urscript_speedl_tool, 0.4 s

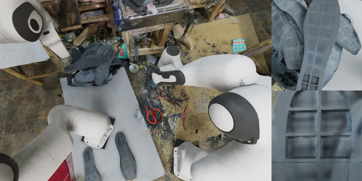R 182 778 402, -3 100 8, 29 -7 96, 68. L -358 477 380, 0 100 0, 56 0 -83, 77. Camera 922, 0 95 32, 100 0 0

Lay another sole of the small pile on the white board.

speedl(in_tool([0.101, -0.107, 0.000, 0.03, -0.01, 0.54]), a=5) # right
rq_move(57) # right
speedl(in_tool([0.000, 0.000, 0.000, 0.00, 0.00, 0.00]), a=5) # left
rq_move(1) # left
